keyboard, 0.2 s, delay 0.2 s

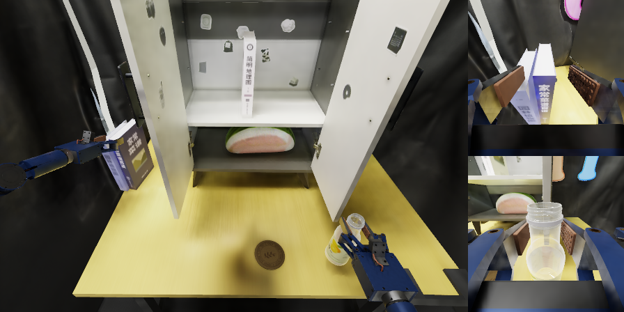R 308 505 337, 3 14 99, 100 -1 -2, 39. L -436 461 656, 22 33 92, 97 0 -23, 63. Base. Camera 730, 0 64 77, 100 0 0

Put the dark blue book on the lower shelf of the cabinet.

R> x6 L> d8 f1 w7 x18
